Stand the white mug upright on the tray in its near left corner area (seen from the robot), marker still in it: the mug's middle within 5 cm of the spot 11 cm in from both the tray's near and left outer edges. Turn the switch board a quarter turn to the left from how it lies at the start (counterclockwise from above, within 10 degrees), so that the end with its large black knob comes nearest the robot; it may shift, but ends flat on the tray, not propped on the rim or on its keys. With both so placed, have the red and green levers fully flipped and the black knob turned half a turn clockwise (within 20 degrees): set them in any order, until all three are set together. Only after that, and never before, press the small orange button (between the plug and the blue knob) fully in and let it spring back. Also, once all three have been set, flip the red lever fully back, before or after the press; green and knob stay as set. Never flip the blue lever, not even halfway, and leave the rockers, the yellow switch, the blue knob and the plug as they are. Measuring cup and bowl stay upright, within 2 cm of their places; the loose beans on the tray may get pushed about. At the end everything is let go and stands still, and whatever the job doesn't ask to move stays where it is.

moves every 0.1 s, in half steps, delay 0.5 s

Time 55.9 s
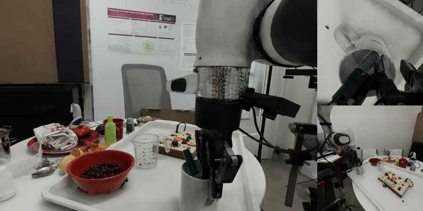C510 R524553328499600500516500401029e579390325

R506466576502494496500
R502492589502492496500
R500504595503490495500
R493508600503488495500
R487510604503488495513
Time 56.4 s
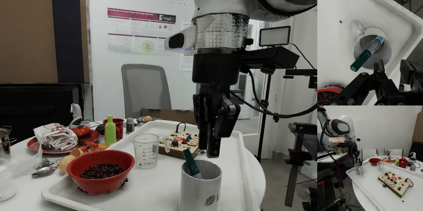C510 R523534331498600499516500401029e593380326

R481512606502490496513
R479516607500490496510
R477518606501490494500
R475520605501490494500
R473520604500490496500
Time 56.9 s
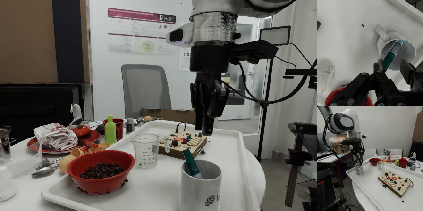C510 R524531347498600500519500402030e596378332

R473522604500490496500
R475522605498490495500
R475522605498490495500
R475522605498490495500
R473522604498490495500
